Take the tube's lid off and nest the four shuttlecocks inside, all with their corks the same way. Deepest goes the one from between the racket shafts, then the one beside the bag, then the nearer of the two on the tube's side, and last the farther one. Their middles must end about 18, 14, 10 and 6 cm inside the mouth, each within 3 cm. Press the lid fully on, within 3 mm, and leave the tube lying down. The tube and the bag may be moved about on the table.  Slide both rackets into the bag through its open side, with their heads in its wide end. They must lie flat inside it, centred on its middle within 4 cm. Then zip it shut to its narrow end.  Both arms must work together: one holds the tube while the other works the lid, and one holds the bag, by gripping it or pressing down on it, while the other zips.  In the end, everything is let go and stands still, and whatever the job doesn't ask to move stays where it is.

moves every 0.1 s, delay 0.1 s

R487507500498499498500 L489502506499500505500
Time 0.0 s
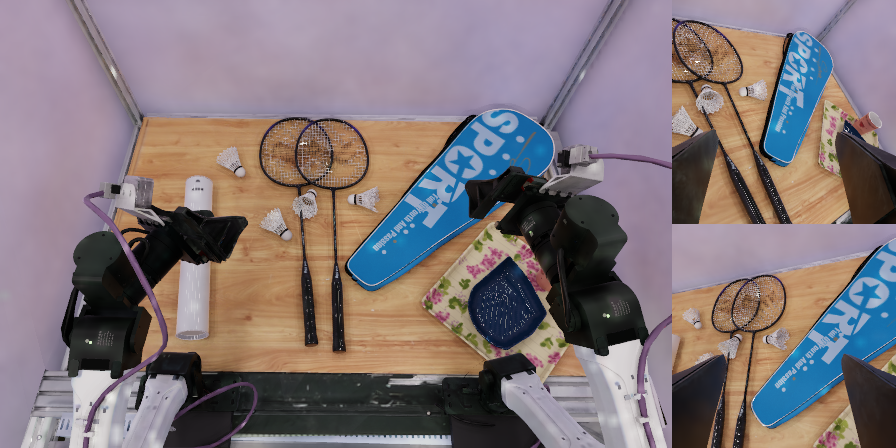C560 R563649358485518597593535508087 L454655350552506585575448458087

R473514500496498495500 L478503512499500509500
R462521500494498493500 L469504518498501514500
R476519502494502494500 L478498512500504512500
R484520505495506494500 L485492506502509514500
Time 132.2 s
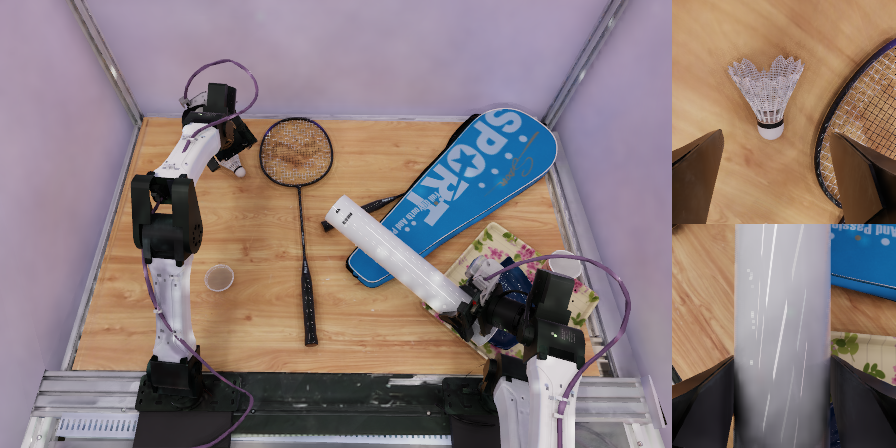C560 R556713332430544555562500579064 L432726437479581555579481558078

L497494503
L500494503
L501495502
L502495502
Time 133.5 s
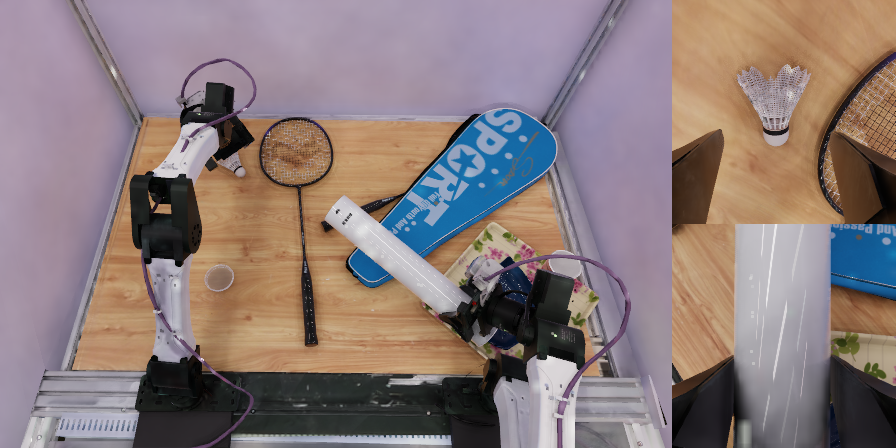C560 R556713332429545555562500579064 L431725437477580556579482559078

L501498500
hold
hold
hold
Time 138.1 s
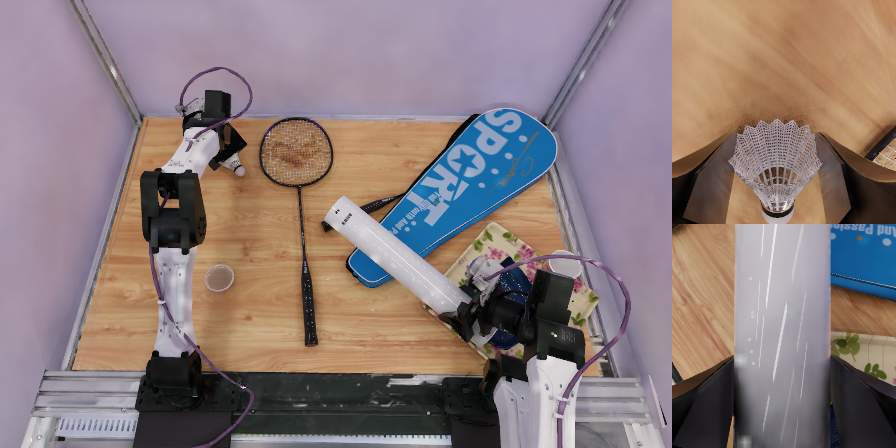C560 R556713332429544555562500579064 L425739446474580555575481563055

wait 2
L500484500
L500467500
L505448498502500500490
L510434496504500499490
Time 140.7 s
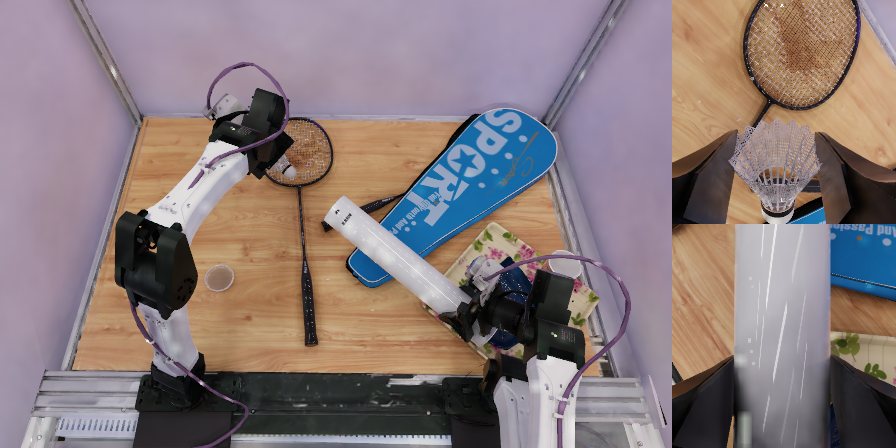C560 R556713332429544555562500579064 L463696412482571568568459561055

L521496477502496500490
L519498477502495500490
L520499475501495501490
L519500476501496501490
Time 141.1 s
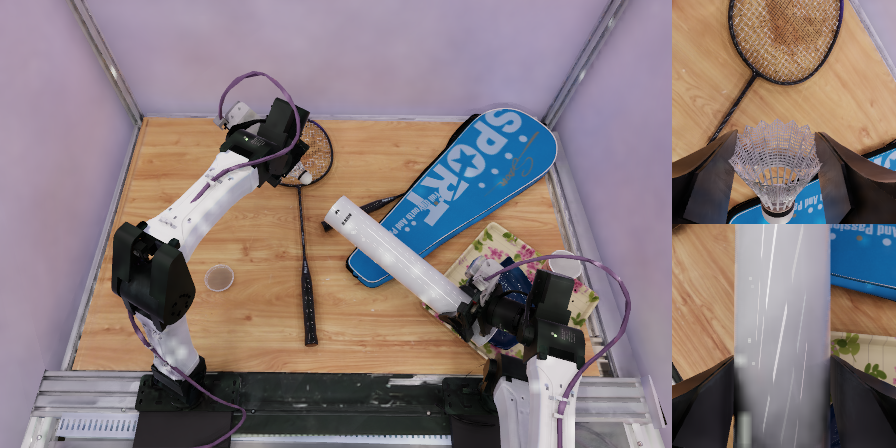C560 R556713332429544555562500579064 L472691405483569571566454560055

L513503479500496502490
L506506482500495502490
L502509484500495503490
L501510486499496503490
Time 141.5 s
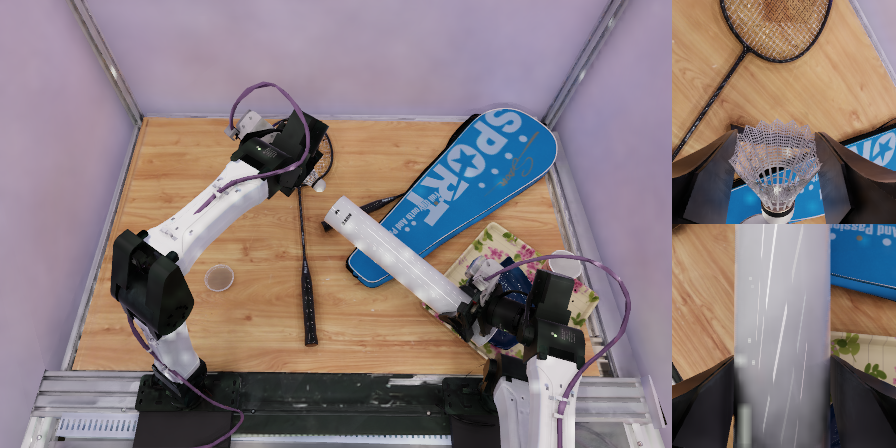C560 R556713332429544555562500579064 L479689398484568572563451560055

L501510488499497504490
L501509490499498504490
L501510491499498504490
L501510491499498504490
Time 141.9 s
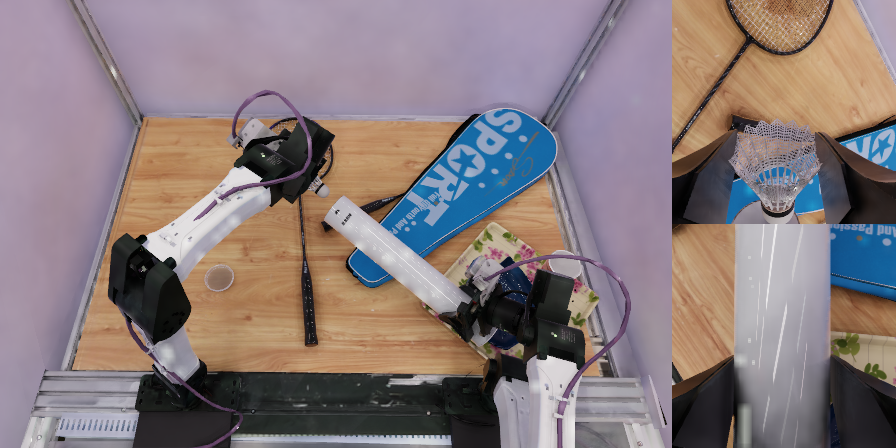C560 R556713332429544555562500579064 L480689395484568572563451560055

L501509491499498504490
L499510493499498504490
L498510495499498504490
L496510498499498504490
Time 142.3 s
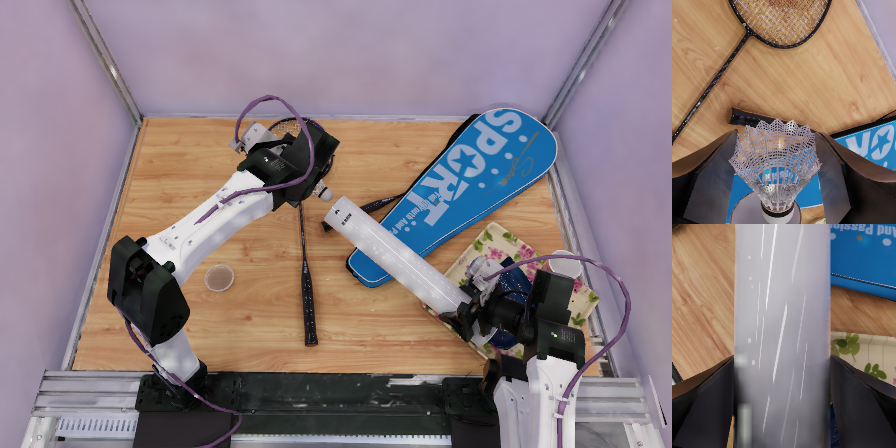C560 R556713332429544555562500579064 L481689393484567572562450561055

L496510499499499505490
L497510499499499505490
L497510499499499505490
L497509499499499504490
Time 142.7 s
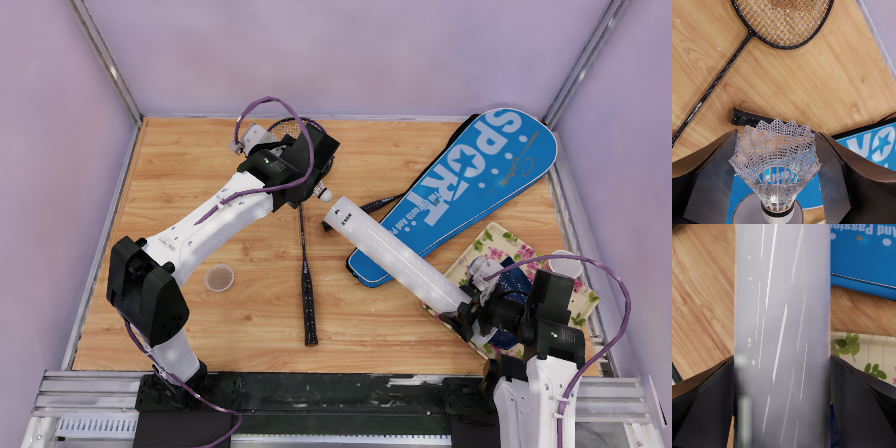C560 R556713332429544555562500579064 L481689392483567572562450561055

L498507500499500503490
L499507500
L500505501
L501504501
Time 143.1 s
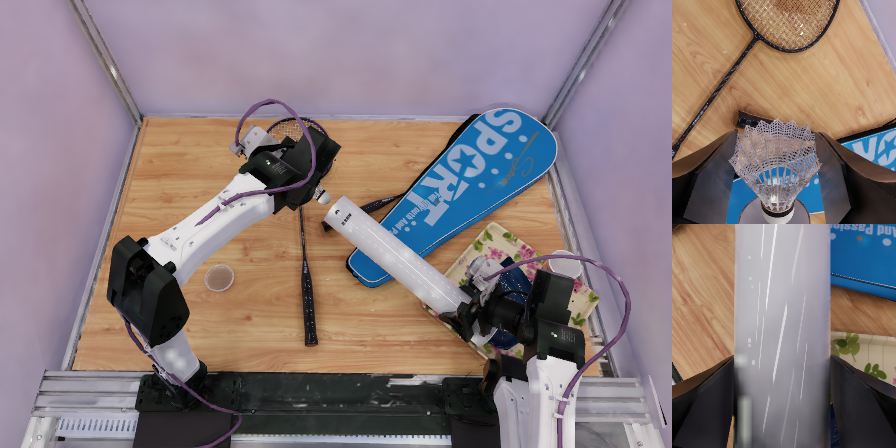C560 R556713332429544555562500579064 L480690392481567572563452561055

L501503501
L501503501
L501503501
L501503501
L501503501
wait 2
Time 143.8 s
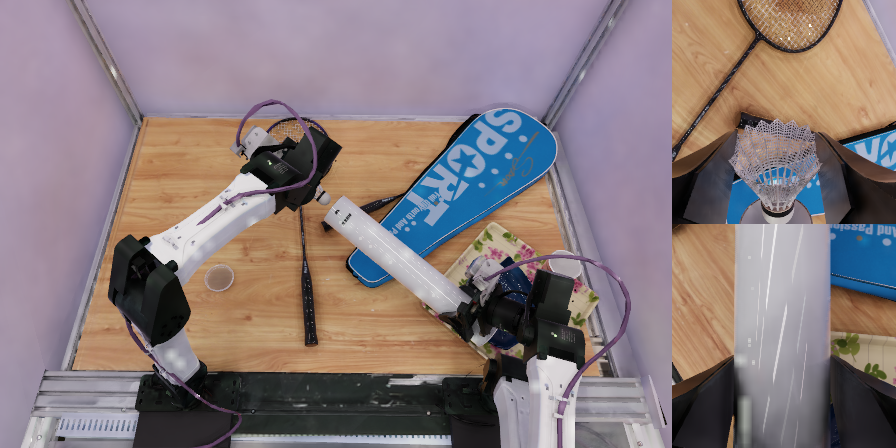C560 R556713332429544555562500579064 L480691392480567571563453562055

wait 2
L510505494497502498490
L518510488495503495490
L519510488495503495490
L521509485493505493490
L519508484491505491490
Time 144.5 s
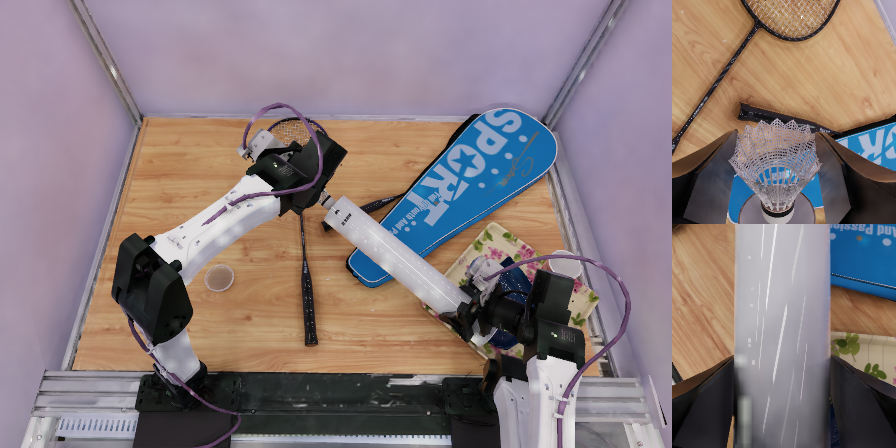C560 R556713332429544555562500579064 L484693390483569571564454561055

L515506487492504492490
L514505489490506490490
L512504490488507488490
L512503491485509485490
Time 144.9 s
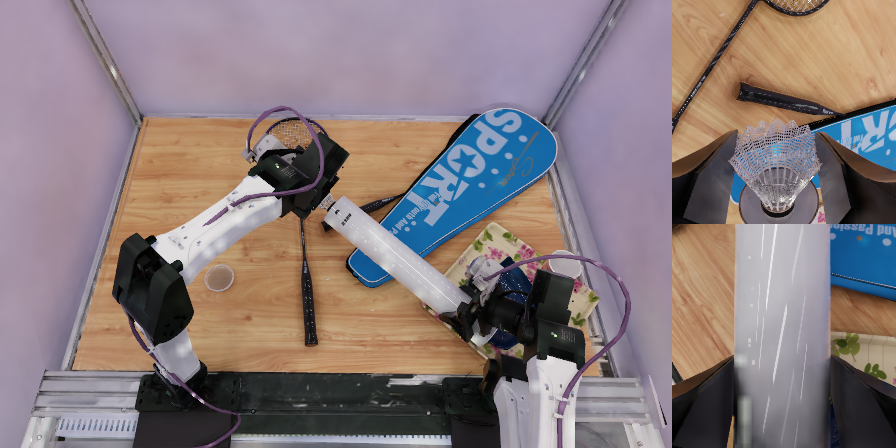C560 R556713332429544555562500579064 L488695387492575566565454561055

L510501492484510484490
L510499493485510484490
L514497493487511485490
L516493493490509487490
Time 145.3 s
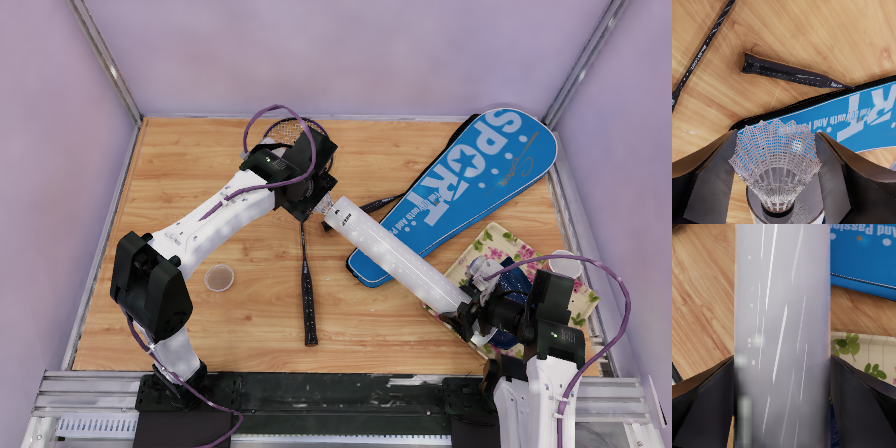C560 R556713332429544555562500579064 L488698385503583555564456563055

L517491494493508488490
L515490495494507489490
L513490495495506489490
L513491496495506489490
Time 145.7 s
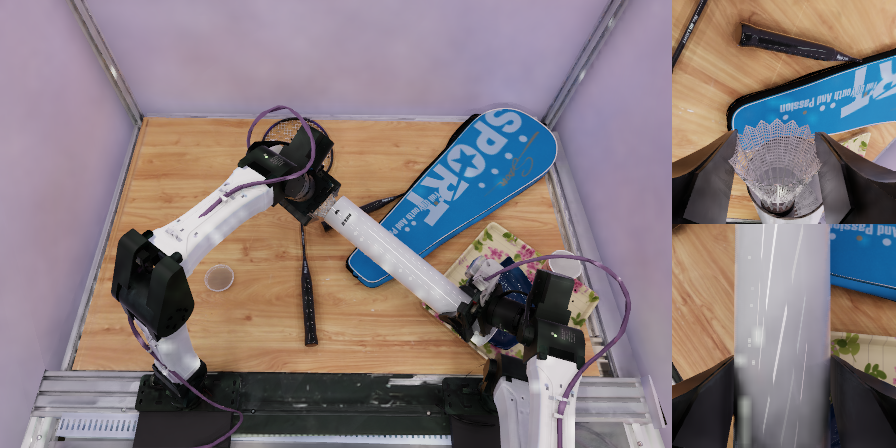C560 R556713332429544555562500579064 L492700383514587547565456562055

L511490498496504491490
L509490499497503492520
L507490500499502494520
L505488501500501494517
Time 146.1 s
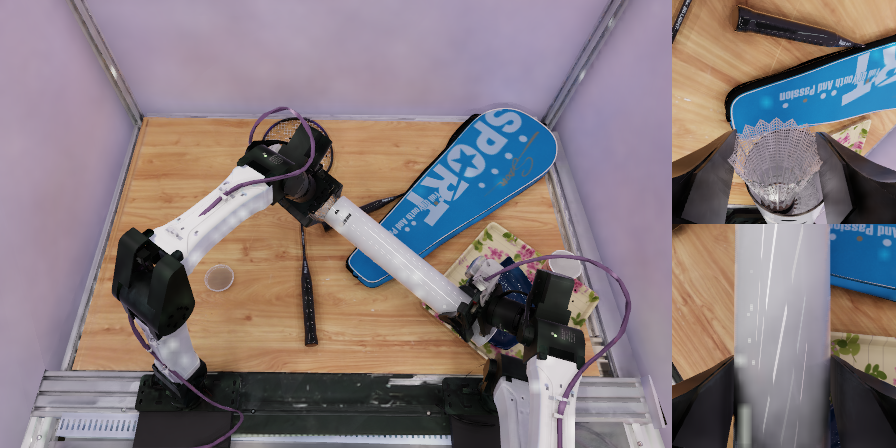C560 R556713332429544555561500579064 L494700381518588544565456562064

L504488503500501495500
L504488503500501495500
L503488503501500496500
L502491503
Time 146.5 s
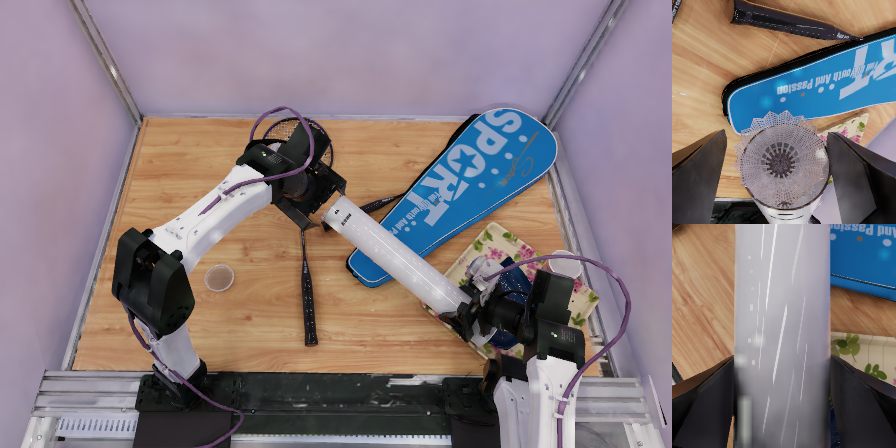C560 R556713332429544555561500579064 L494699381521588543564455562073

L501495501
L500497500
L500498500
L499499500
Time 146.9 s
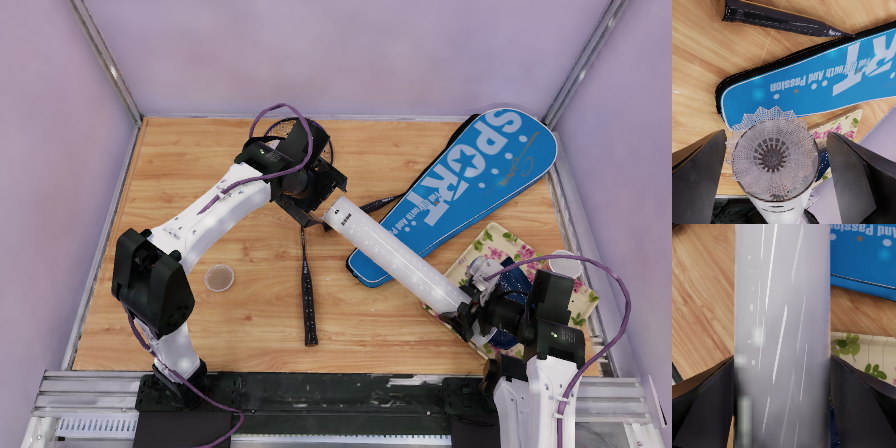C560 R556713332429544555561500579064 L495698382522587543564453561073

hold
hold
L488494508500500500511
L478489516500500500511
L466484520501505500500
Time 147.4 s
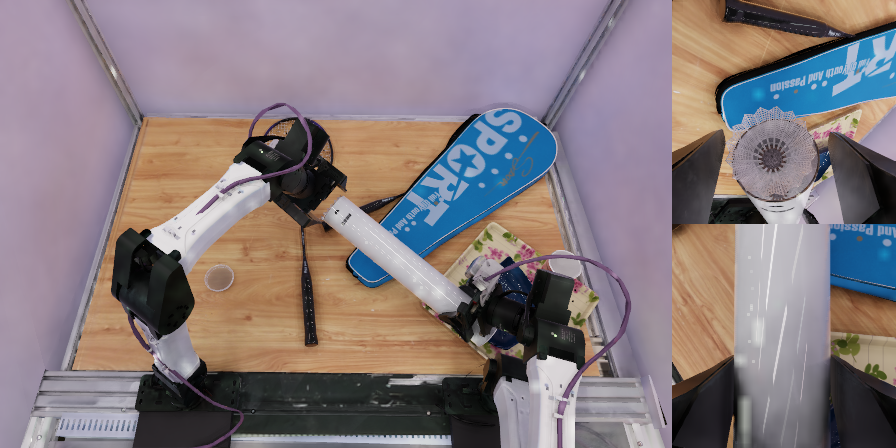C560 R556713332429544555561500579064 L494697383522587543563453562080

L461485518502512501494
L474494507500514502493
L482499494501520502485
L489500486502526501490
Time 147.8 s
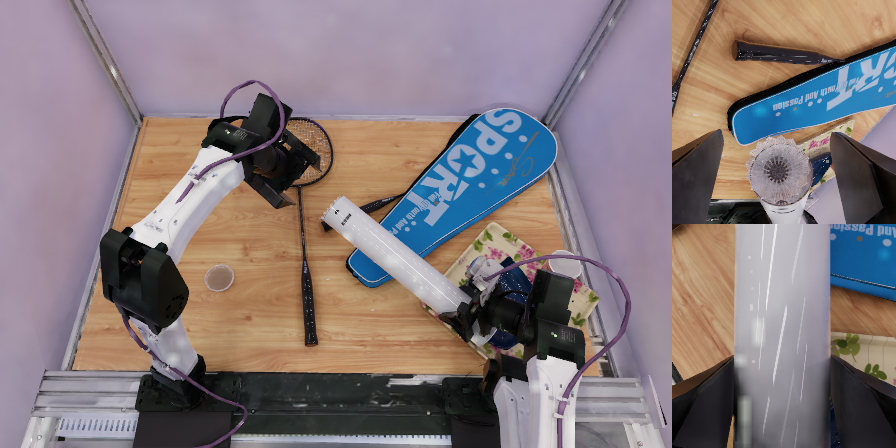C560 R556713332429544555561500579064 L480692391523587544566452558075

L488501481503530500483
L482502479503532500489
R501503505505496497490 L480503478504532500482
R501506509511492494490 L483503477504534500489
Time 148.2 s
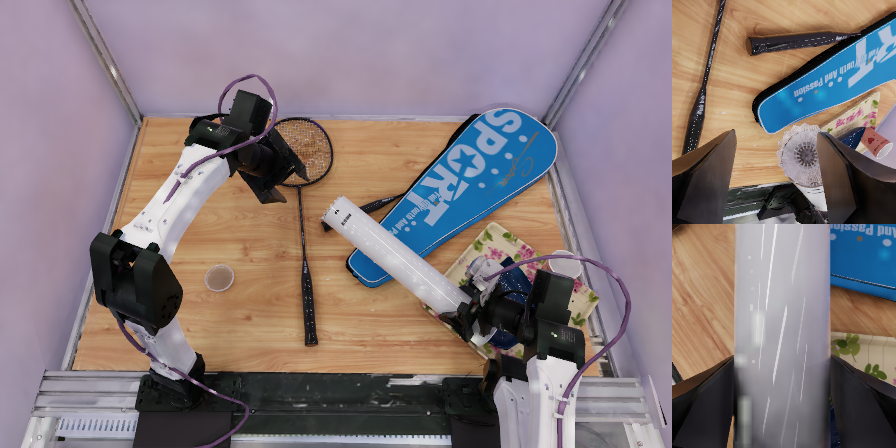C560 R556713332429544555561500579064 L476692388533586540577451542057

R501509513516488492490 L485505475504535500484
R500512514518486492490 L485506474504535500491
R498513514519484492490 L485506473504535499487
R497512514521483492490 L485506473505534498493
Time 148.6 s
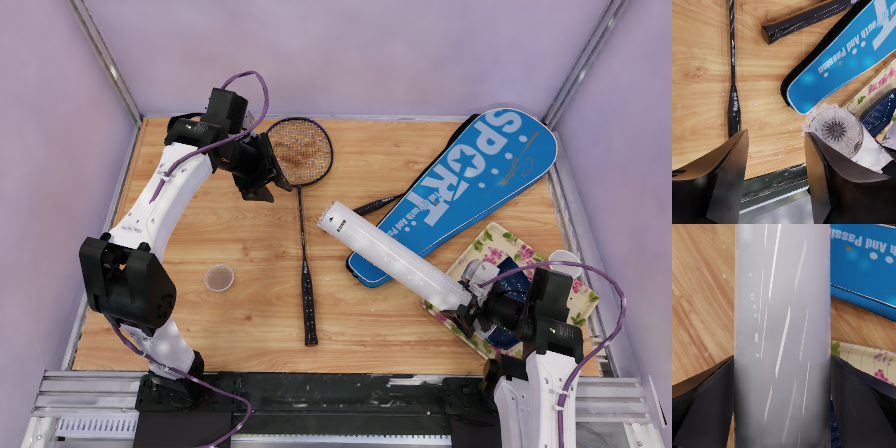C560 R557716336428544554553484583064 L469692385544584533586450514038

R497510515522482492490 L487504474506534497490
R496509514523482493490 L488504475507534496495
R496509514523482493490 L490503476508534495494
R496509513523482493490 L492503477509534494500
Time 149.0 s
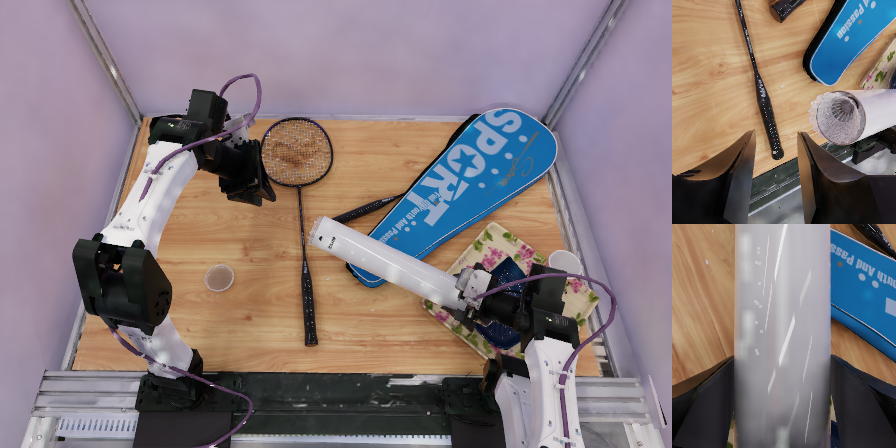C560 R558718340425541551540467585064 L464692381551582526586449490029

R495505509518486495490 L493503478509533493500
R495503504512490498490 L495503479509532492500
R494500500508493501490 L496504480509532492500
R493501497504495503490 L497504481510531491500
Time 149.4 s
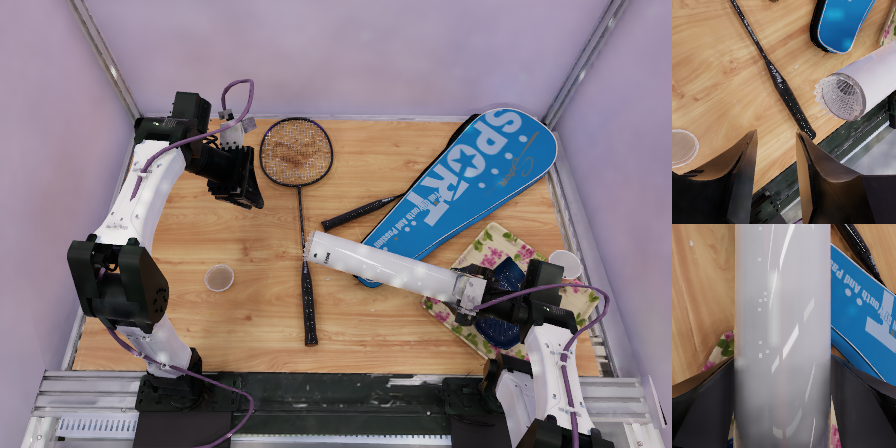C560 R558720344422540549527451583064 L459692378561577518576450459027

R493501495502496504490 L499505482510531490500
R493502495501497504490 L501506484511530489500
R494502495500498504490 L503507484511529488500
R496502496499499503490 L506507484512528487500
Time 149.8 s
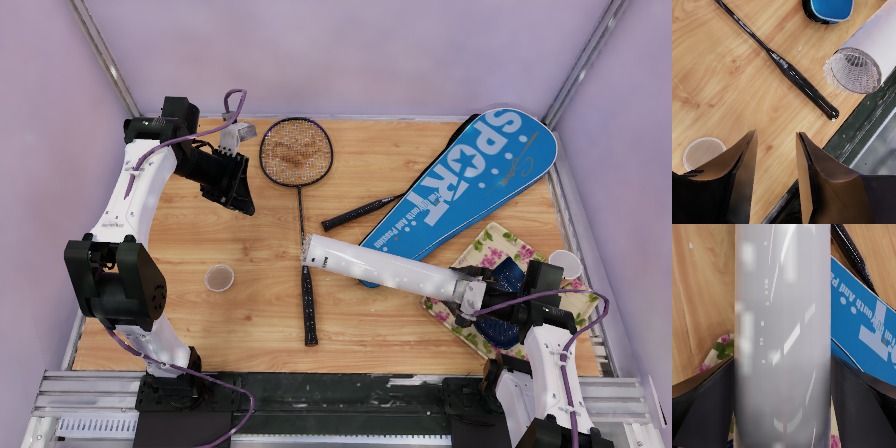C560 R557720343421538548526449582064 L457692375567573512562452438027

R498500498 L509508484513527486500
L512510483513526486500
L515512481513525485500
L516511481514524484500
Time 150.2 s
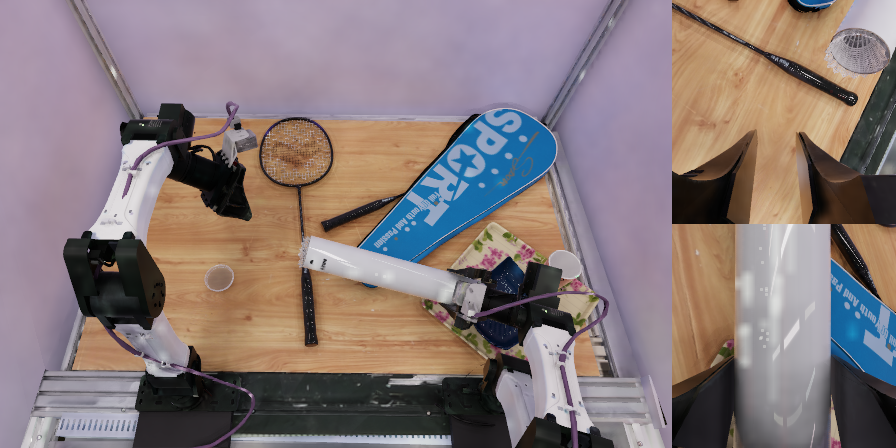C560 R556720343419536547526450583064 L457693373575566505539461416027

L518511480515523483494
L519509479515522482494
L520508477516522482489
L522506476517521481493
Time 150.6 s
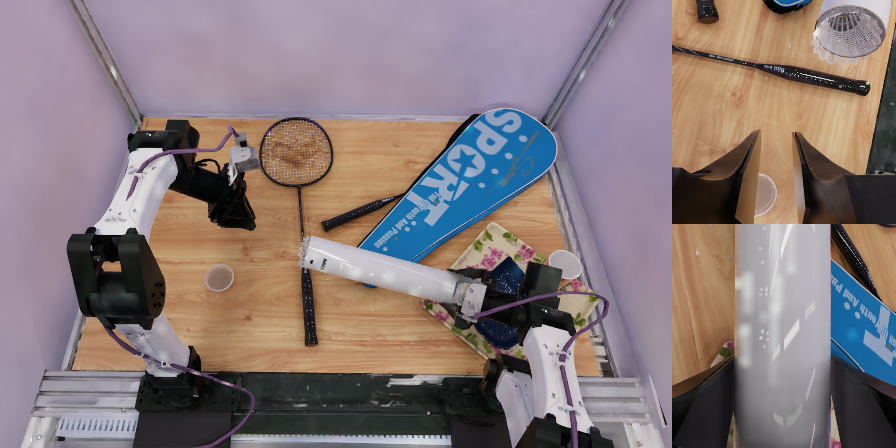C560 R556720343419536547526450583064 L460698369582557498517472406020

L524506473517521480489
L526506471517521480493
L532507471516520480487
L537507469516520480492
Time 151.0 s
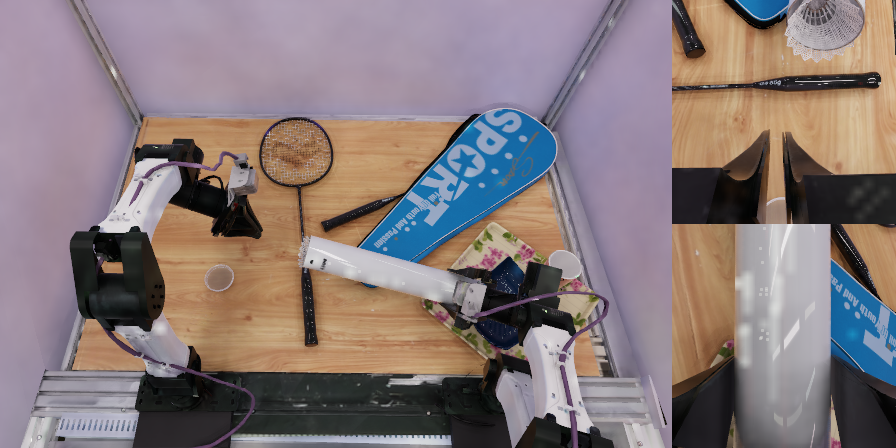C560 R556720343419536547526450583064 L463702365587548491497487401002

L547506472511515484500
L550504479508509487500
L541500487504504490500
L536498491501500492500
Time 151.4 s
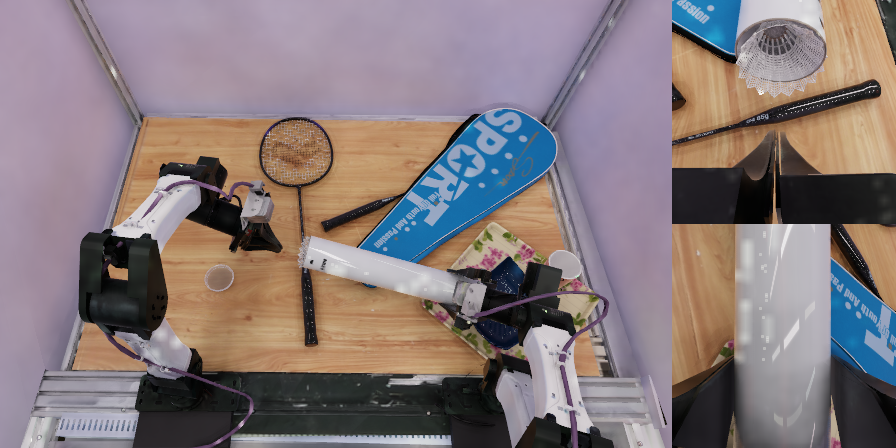C560 R556720342419536547526450583064 L476706358589543483481500402000

L531500494497499493500
L525502491495499494500
L525502489495500494500
L522502488495500495500
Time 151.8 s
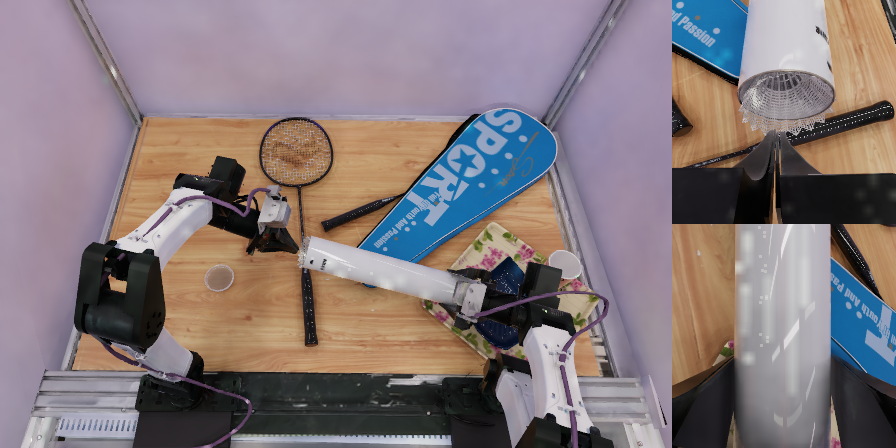C560 R556720342419536547526450583064 L481706358590542485483502401000

L521502487495500495500
L517500488495501495500
L514502489495501496500
L513503488495501497500
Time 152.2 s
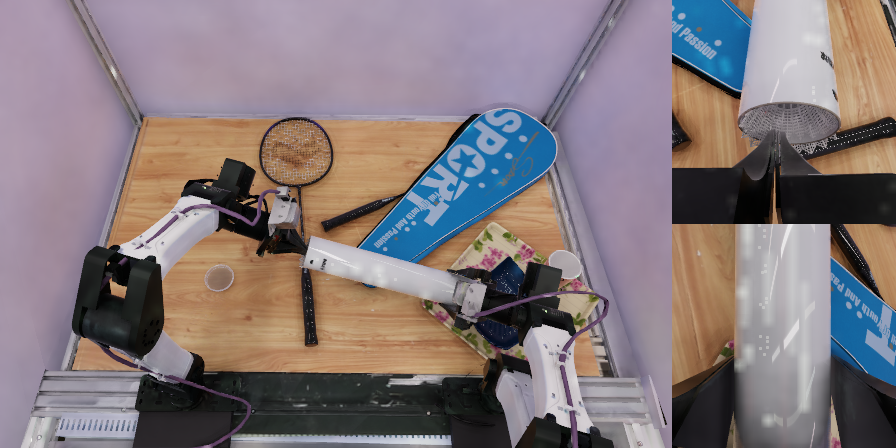C560 R556720342419536547526451583064 L486706358591540486484501401000

L514504485495502497500
L514505484496502497500
L513505486496502498500
L511504487497502498500
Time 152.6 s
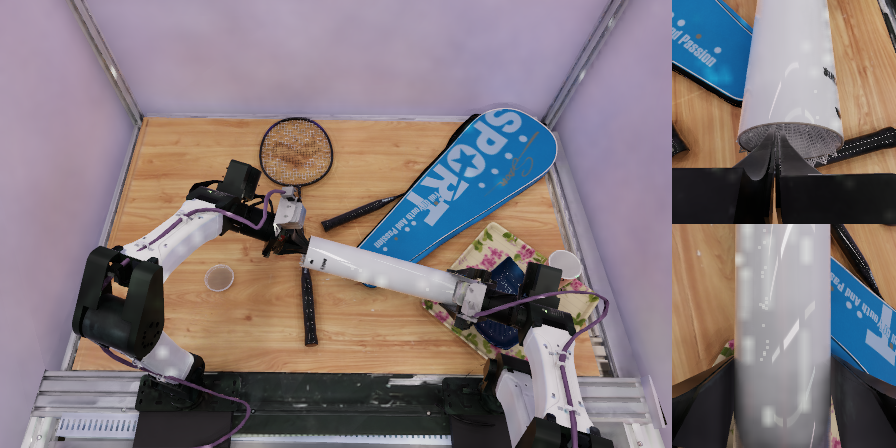C560 R556721342419536547526451583064 L489707358591539486484500401000

L508504488497502498500
L505505488497502499500
L503506488496502499500
L503505487496502499500
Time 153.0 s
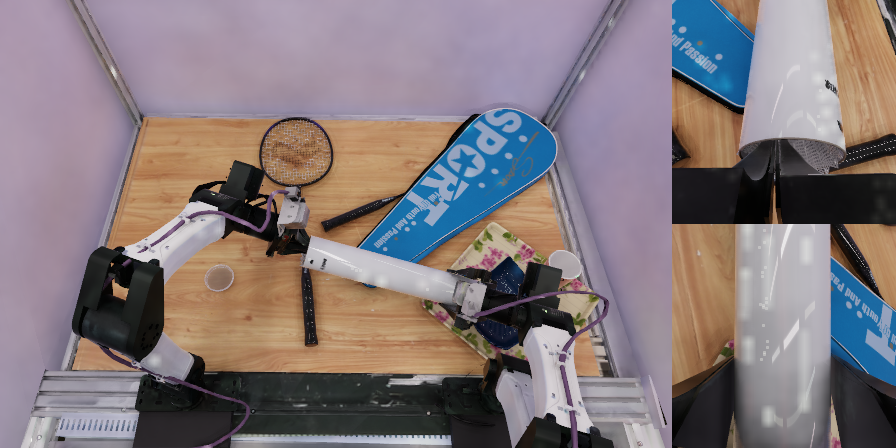C560 R556721342419536547526451583064 L490706358592538486484501401000

L503505487496502499500
L502504488497502499500
L502501492
L501498496
